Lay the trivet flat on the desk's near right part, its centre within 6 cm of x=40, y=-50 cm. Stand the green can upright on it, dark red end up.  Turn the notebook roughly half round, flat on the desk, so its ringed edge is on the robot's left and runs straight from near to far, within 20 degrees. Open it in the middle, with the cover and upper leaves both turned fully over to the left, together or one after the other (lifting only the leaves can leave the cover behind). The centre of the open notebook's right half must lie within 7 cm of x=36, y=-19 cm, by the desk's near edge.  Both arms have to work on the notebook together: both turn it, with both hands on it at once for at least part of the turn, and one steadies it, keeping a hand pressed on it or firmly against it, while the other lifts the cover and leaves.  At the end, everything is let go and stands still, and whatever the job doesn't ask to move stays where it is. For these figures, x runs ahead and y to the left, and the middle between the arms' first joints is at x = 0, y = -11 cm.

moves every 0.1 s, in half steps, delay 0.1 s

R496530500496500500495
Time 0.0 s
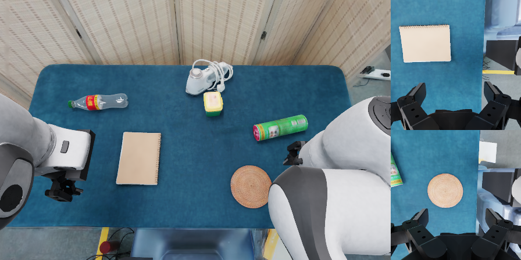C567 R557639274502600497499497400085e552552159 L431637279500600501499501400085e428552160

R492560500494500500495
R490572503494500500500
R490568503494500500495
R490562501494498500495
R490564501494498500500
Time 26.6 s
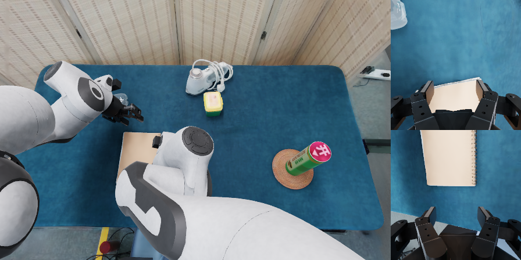C567 R463680281458590493591542494062e540548216 L441697343542591500591458501063e426565251

R456532501508496500500 L500496504
R438542494510494501500
R455532493508496502500
R478526501
R484526503
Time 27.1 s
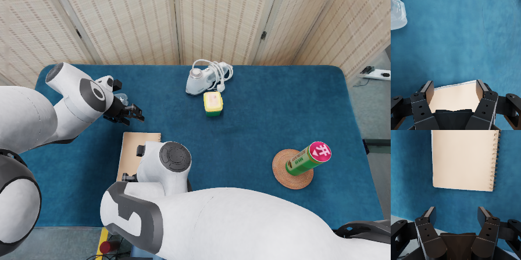C567 R453688280458591498591542501062e536554227 L441698343542591501591458502063e426566252

R480534499502500500500
R484528499
R488518501
R490512503
R490514503
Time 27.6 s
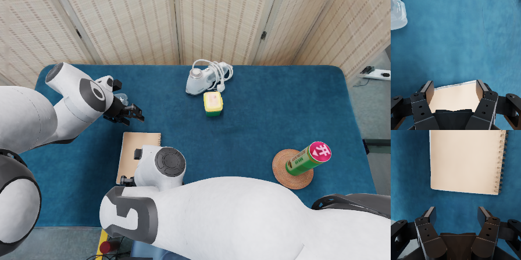C567 R450694280458591499591542502062e534557233 L441698343542591501591458502063e426566252

R492514500
R492514498
R490514501
R492508500
R496504502
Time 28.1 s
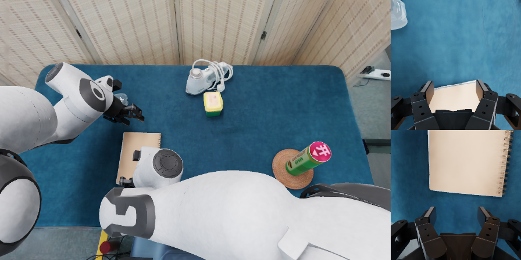C567 R448698280458591499591542502062e533559236 L441698343542591501591458502063e425566252

hold
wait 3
R500518498 L500518498
R500534498 L500534494
R500544498 L500542494
R498526500 L500524498
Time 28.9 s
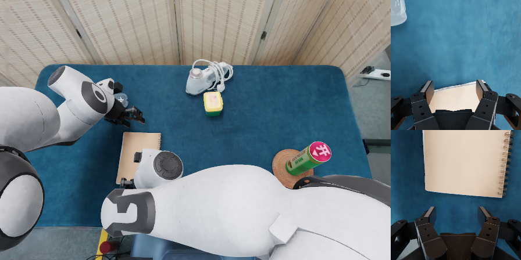C567 R449703279458591499591542501062e532562239 L441703342542591500591458502063e425568254

R498516502 L500512500
R498512502 L500512500
R498520502 L500520498
R500518504 L498518498
R500512504 L498510498
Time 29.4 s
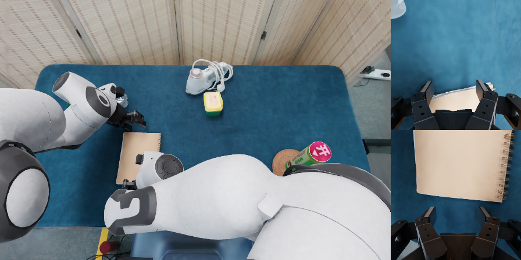C567 R448707280458591499591542501062e531566244 L441707342542591500591458502063e425570256

R502506502 L496506500
R504506502 L496508500
R504508502 L494510500
R504508502 L492510500
R504508500 L492508500
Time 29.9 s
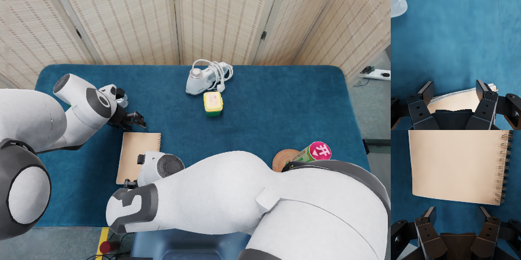C567 R449708280458591499591542501062e531567245 L440709342542591500591458502063e425571257

R504508500 L494506500
R504506500 L496504500
R504504500 L496504500
L496504500
L496504500
hold
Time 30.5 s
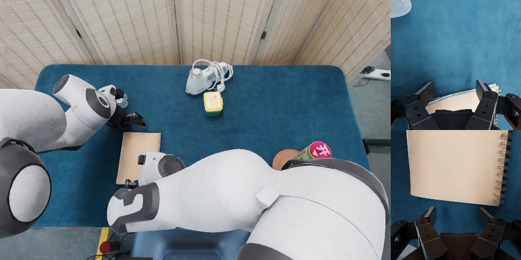C567 R449709280458591499591542501062e532567246 L440709342542591501591458502063e424571257

hold
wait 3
R500488500 L500486498
R500478502 L500474496
R519480519500500498500 L485478479500500502500
R536490536500500494500 L470490460498500504500
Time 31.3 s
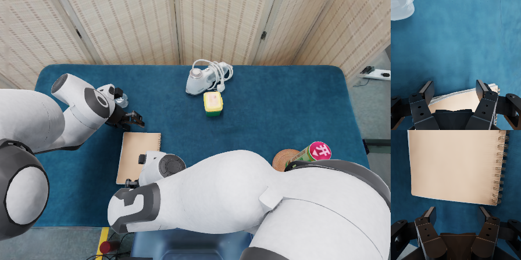C567 R451707281458591499591542501062e531566244 L439706341542591501591458502063e425569255

R553506549499500482500 L457506448499500518500
R549508551500500472500 L459508450498502528500
R541500548502500472500 L478504441498500528500
R543500546503500478500 L490502432497500522500
R532502536501502488500 L497500448499500510500
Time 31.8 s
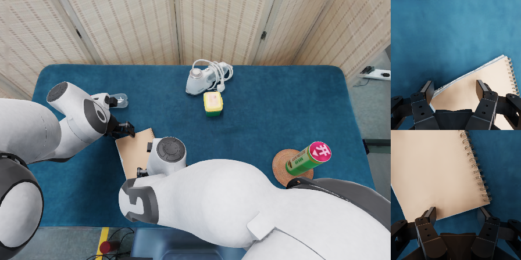C567 R465709292476597499597524502062e527563238 L429708328524597500597476501063e427564249

R534496530 L513498451
R535494518 L525496450
R539494520 L527498446
R543494519 L537496448
R539494510 L543498453
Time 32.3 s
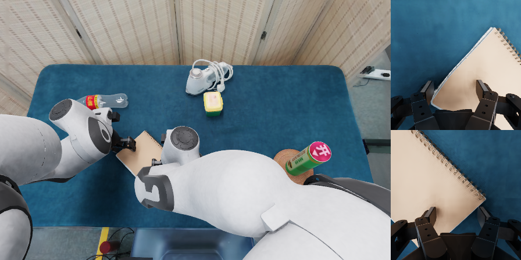C567 R476709298478598499598522501062e531562239 L433708316522598500598478501063e430559243

R539494510 L543498451
R543492513 L549496451
R541494512 L552496457
R541494510 L552498457
R543494513 L557498456
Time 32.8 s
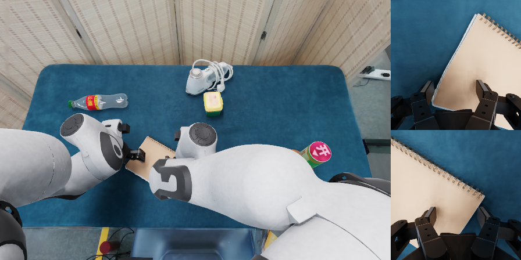C567 R488709301478598500598522501062e536561240 L445709304522597500597478501063e433556238

R541494512 L558496458
R541494510 L558496462
R541494514 L562496466
R539494518 L562498466
R537494518 L560498468
